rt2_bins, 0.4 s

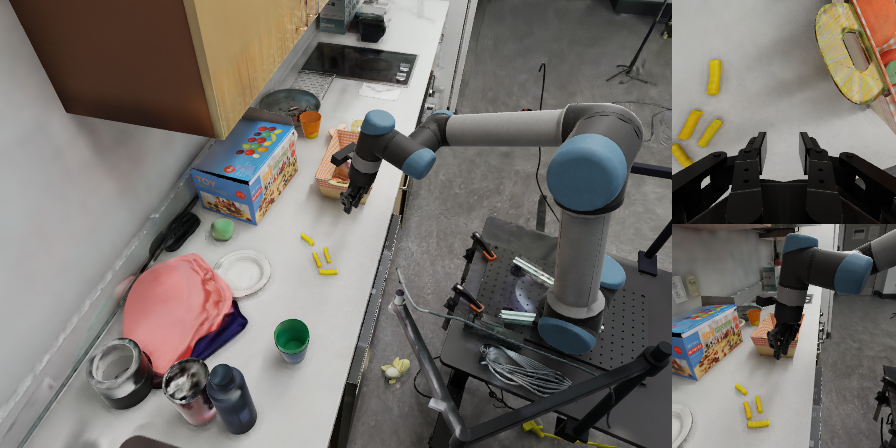R 624 134 300, 17 10 -98, -6 -99 -11, 30. Camera 141 890 1188, 39 -55 -73, -81 -58 0

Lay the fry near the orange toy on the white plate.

0 173 197 104 110 139 108 164
